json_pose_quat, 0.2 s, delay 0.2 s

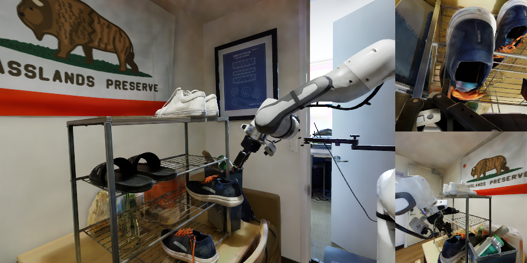R 517 -84 389, 49 8 -87, -16 99 0, 88. Camera 141 700 608, 60 -80 -5, -80 -60 -3
{"arm": {"position": [0.517, -0.084, 0.389], "rotation": [0.255, -0.077, 0.964, 0.021], "gripper": 0.088}}

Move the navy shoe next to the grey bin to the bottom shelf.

{"arm": {"position": [0.523, -0.091, 0.394], "rotation": [0.259, -0.089, 0.962, 0.026]}}
